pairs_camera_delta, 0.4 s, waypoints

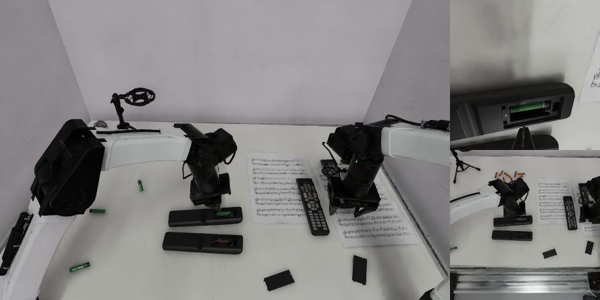R 303 157 712, 1 76 65, -99 -7 9, 56. L -18 155 765, 23 73 64, 97 -21 -11, 0. Camera 670, 2 -76 -65

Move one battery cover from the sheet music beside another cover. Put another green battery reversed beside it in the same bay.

R: position x=+30 y=+28 z=-28 rotation rx=+0.9 ry=+5.8 rz=+6.1 grip=-1 | L: position x=-32 y=-41 z=-9 rotation rx=+12.3 ry=-1.1 rz=-1.7 grip=+40
